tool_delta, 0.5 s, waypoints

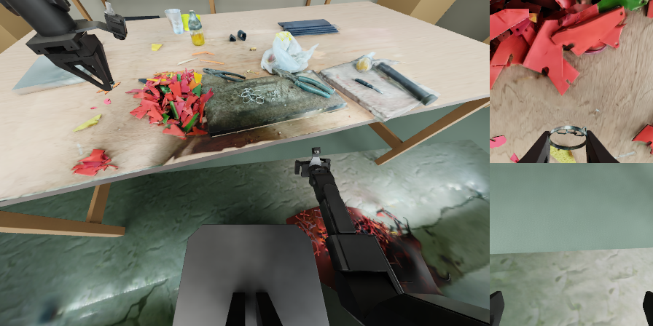R 306 569 343, 10 54 83, 99 -17 -1, 99. L -320 178 319, 1 100 1, 30 1 -95, 24. Base. Camera 280, 0 86 50, 100 0 0

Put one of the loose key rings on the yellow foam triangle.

R501501500499500500500 L432494522500499503495 B500500500
